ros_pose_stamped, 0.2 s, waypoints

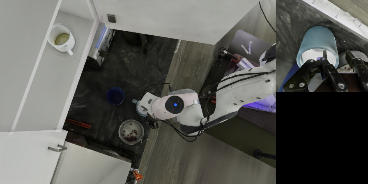R 430 375 67, 23 17 -96, -61 80 0, 46. Camera 452 444 1462, 4 -11 -99, -90 -44 1
pose: {position: {x: 0.4296, y: 0.3751, z: 0.0672}, orientation: {x: -0.316, y: 0.937, z: 0.045, w: 0.138}}
gripper: {position: 0.0455}

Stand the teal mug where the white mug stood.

pose: {position: {x: 0.4298, y: 0.3748, z: 0.0672}, orientation: {x: -0.316, y: 0.938, z: 0.046, w: 0.137}}
gripper: {position: 0.0206}
